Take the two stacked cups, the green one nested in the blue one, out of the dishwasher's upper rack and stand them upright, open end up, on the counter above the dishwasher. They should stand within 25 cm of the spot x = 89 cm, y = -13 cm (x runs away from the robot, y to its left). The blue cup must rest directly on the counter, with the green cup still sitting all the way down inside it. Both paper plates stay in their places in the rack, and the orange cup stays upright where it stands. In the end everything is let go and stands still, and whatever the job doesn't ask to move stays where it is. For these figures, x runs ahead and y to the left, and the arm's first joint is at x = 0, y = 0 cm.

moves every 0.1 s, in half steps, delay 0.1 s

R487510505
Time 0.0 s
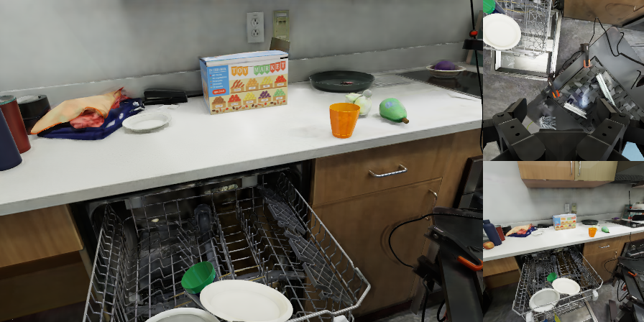C527 R574511345501600501592499540085

R474520508
R449540516500502500491
R435554519501502498491
R407574526501502498484
R397584530500502496492
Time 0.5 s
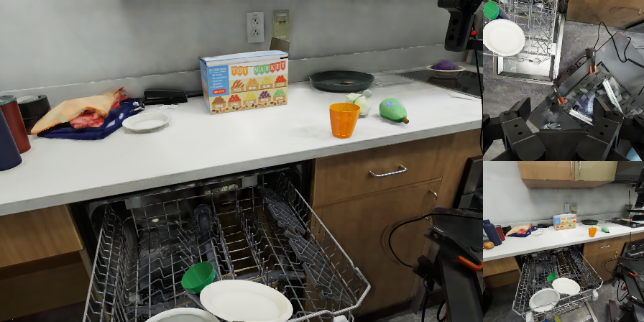C527 R564517348501600502592499539076

R387594532500504496485
R389596533500504496492
R388594531502504496484
R389592533502504496492
R389594531502504496484
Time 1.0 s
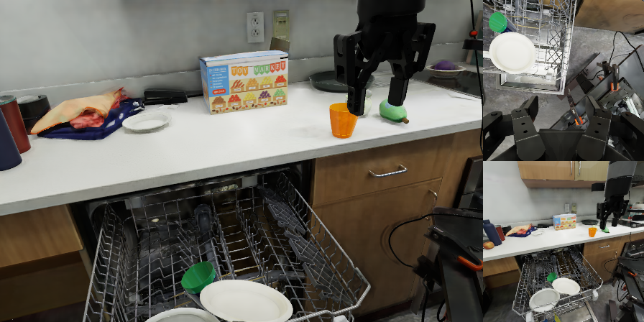C527 R539537356503600503593496537055

R389596533502504496492
R391596532503504497483
R391596532504504495491
R394598531502504495484
R395602529502504496492
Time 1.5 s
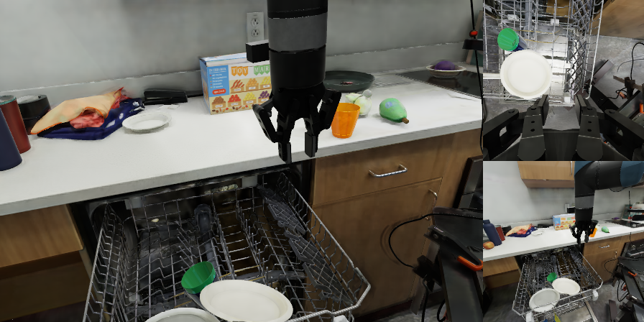C527 R514558363505600505594493534034

R397606530502504496492
R399608529
R401610530502504496500
R404610529
R411618528502504496500
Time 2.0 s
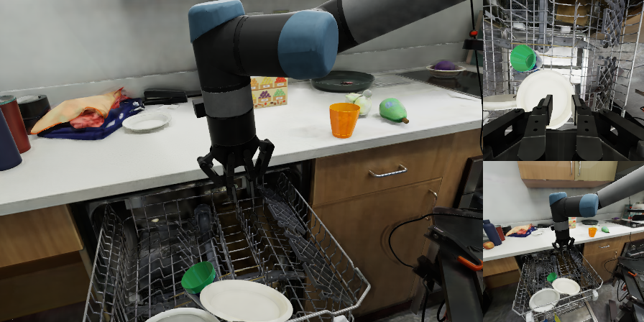C527 R491580370507600506595491531025

R415622528
R433618522
R446608517
R469590510
R481578509
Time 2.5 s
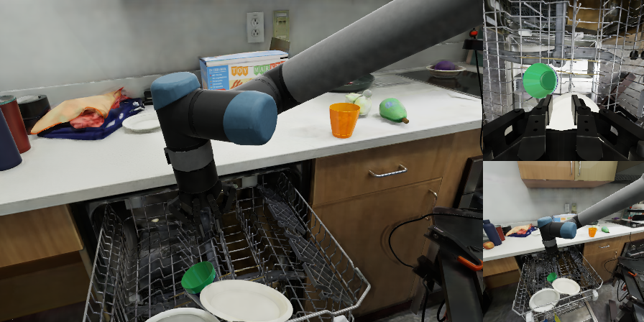C527 R474605376508599507595490530025

R494556504
R499542502
R502522501
R503516499
R504510500
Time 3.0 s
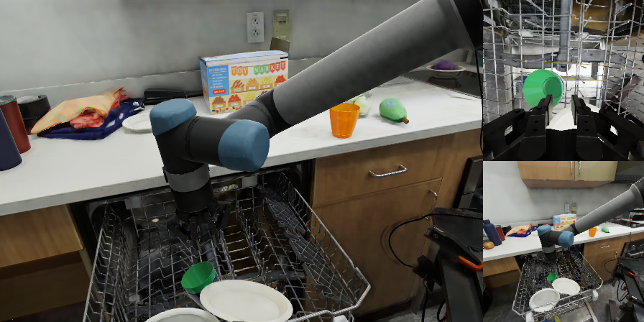C527 R472614377508599507595490530025

R504508500
R504508500
R503506499
R503504499
hold
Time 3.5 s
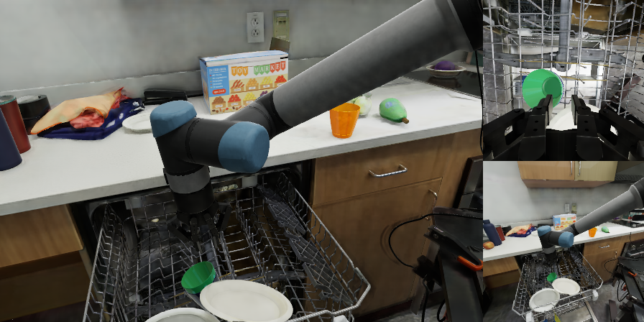C527 R473615377508599507595490530025

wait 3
R503512497498496499500
R504526495497492497500
R509550495495486496500
R509566495494484495500
R510574498495488498500
